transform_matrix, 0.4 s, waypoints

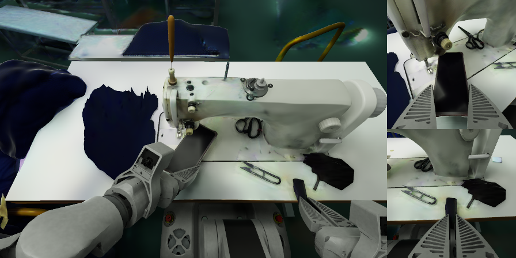R 393 -140 23, 64 -2 -77, -3 -100 0, 12. L 494 175 40, 61 -37 -71, -52 -86 0, 80. Camera 304 145 531, 51 0 -86, 1 -100 0
right matrix: 0.772 -0.031 0.635 0.393 -0.024 -1.000 -0.020 -0.140 0.635 0.000 -0.772 0.023; gripper: 0.012
left matrix: 0.605 -0.517 0.605 0.494 -0.366 -0.856 -0.365 0.175 0.707 -0.001 -0.707 0.040; gripper: 0.080

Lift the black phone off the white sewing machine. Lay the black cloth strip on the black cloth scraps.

right matrix: 0.767 0.087 0.636 0.421 0.062 -0.996 0.061 -0.172 0.639 -0.007 -0.769 0.047; gripper: 0.000
left matrix: 0.512 -0.665 0.544 0.481 -0.479 -0.746 -0.462 0.154 0.713 -0.024 -0.701 0.052; gripper: 0.039
